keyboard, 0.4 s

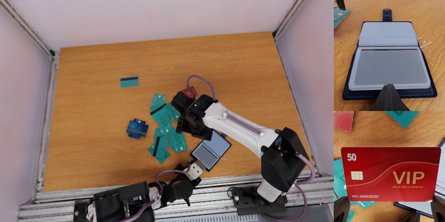R 94 792 196, 1 100 -6, 96 -3 -26, 84. L 113 848 84, 65 42 63, 70 -1 -71, 0. Camera 864, -2 94 34, 100 2 0

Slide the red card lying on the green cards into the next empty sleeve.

R> d20 r1 s30 k2 e10 j1 x3
